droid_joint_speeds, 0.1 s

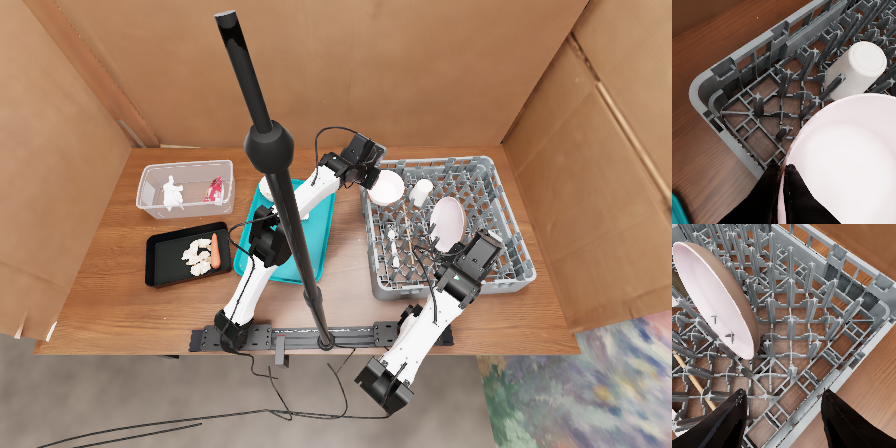R joints -42 37 47 -57 0 1, 158 -395 239, 52 -49 -70, -68 -73 0, 39. L joints -39 136 133 -45 6 -4, 462 -168 200, 44 -51 -74, -66 -74 12, 6. Camera -158 -20 1018, 48 -3 -88, -3 -100 1

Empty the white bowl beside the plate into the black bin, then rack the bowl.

[0.00, 0.00, 0.00, 0.00, 0.00, 0.00, 0.57, -0.04, -0.08, -0.69, 0.74, -0.02, -0.02, 1.00]
